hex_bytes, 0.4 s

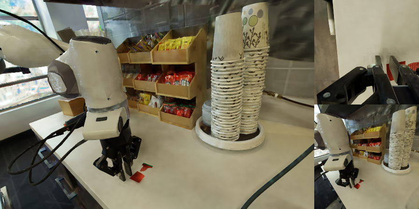R -127 324 318, -2 100 0, 65 1 76, 19. Camera 338, -5 38 92, 99 12 0

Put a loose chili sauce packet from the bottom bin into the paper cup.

6CE8C975B7E37EE7D4C8E
